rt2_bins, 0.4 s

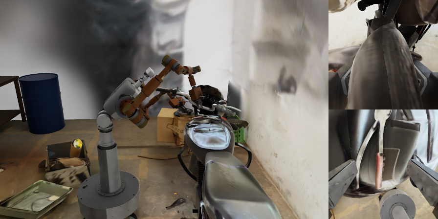R 761 -116 1103, 27 -30 -91, -54 -83 11, 54. L 730 370 903, 50 -70 -51, -82 -57 -2, 43. Base. Camera 277 -1880 1741, 11 93 -34, 99 -11 0

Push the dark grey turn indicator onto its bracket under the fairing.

0 130 130 128 128 127 128 93 148 139 147 124 123 146 255 128 128 128
